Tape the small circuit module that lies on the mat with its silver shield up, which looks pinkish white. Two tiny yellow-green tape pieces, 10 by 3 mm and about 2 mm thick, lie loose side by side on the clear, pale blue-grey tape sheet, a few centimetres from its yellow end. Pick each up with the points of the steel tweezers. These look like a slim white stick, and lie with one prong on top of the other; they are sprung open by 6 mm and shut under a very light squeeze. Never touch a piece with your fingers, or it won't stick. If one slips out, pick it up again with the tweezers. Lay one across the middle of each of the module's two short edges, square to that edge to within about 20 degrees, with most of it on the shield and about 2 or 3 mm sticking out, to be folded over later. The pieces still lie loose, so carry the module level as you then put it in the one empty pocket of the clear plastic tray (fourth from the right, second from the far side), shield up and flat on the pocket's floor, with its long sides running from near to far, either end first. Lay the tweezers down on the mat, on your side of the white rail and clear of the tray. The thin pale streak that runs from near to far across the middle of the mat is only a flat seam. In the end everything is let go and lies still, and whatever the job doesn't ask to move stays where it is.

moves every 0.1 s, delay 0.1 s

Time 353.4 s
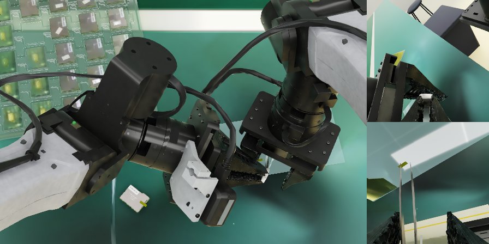C570 R531699305486592464589496455041 L528681302592535484464564432009

R492504505503505504500 L493511491490505502492
R493502505503504504500 L494508492491504501492
R495501505502502503500 L496503493494503500492
R497500503 L498500495497502499492
L499499496
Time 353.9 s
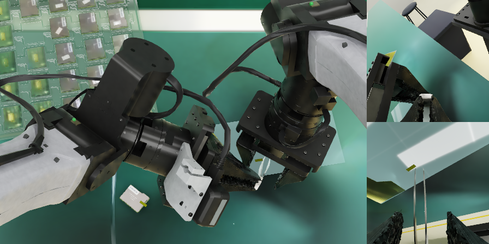C570 R529700307481592467587500451041 L526683300591535478461558428009

L499500498
hold
hold
hold
hold
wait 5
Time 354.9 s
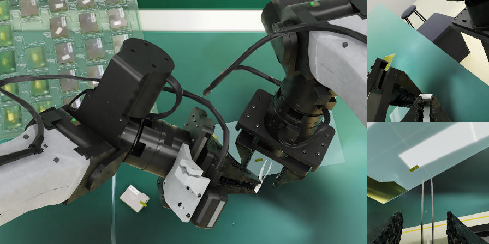C570 R529700307481592467587501451041 L526683299591534477461557428009

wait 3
L500501501
L500502501500500500492
L500502501
L500503501500500501492
L499503502
L499504502
L499504501
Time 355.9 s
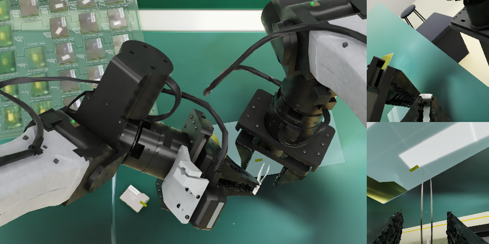C570 R529700307481592467587501451041 L525684299591534477461557428009

L500504500499500501492
L500504500
L500504500
L500504500
L500504500
L500504500
L500503500
hold
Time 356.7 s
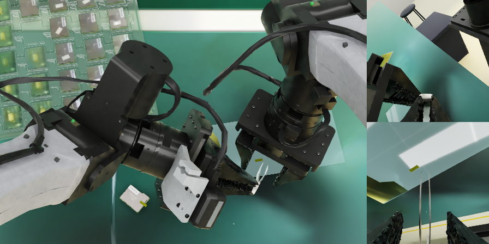C570 R529700307481592467587501451041 L525685299591535477460556427009

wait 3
R500500501 L500500501
R499500501
R498500502 L500500503
R497501503 L500500504500499500492
R496502504 L499499506
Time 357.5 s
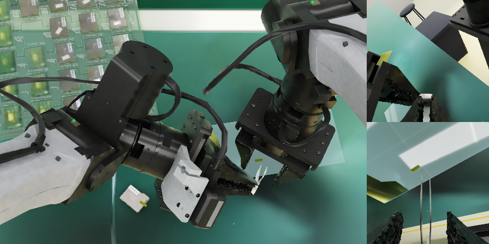C570 R528699307480593468587501451041 L525685299591535477460555427009

R495502504 L499499507
R496503504 L499498508501498500492
R495503504 L500499509
R495503504 L500498510
R494503504 L500498511501497500492
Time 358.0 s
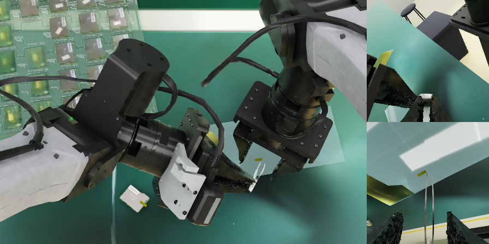C570 R528700310480593468587502451041 L525685301591534478461556426009

R494502504 L500498511501497500492
R494502503 L500498511501497500492
R493503502 L501498512501497500492
R493503501 L501498512501497500492
R493503501 L501498512501497500492
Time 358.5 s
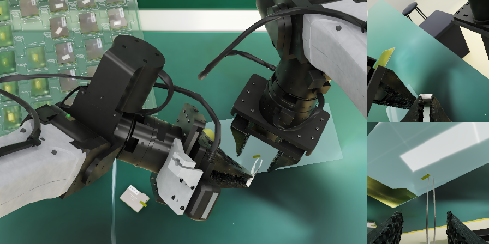C570 R527700312480593468587502451041 L524685302592534479462555426009

R493502501 L501498512502497500492
R494502501 L502498512502497500492
R494502500 L502498512502497500492
R495502499 L502497511502497500492
R495502498 L502497511502497500492
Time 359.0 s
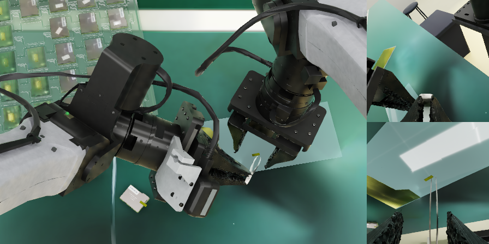C570 R526700313480593468587502452041 L524686303592534479463555425009

R495502498 L502497511502497500492
R495502498 L502497511502497500492
R496502498 L502498509
R497501499 L502498506
L502499503
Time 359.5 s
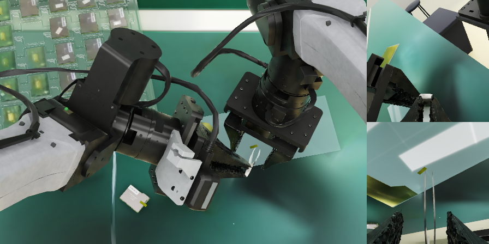C570 R525700312481593467587500451041 L524685305592535482464556425009

L501499502
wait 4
L500498499
L500498499
hold
hold
hold
L501499499
L501500499
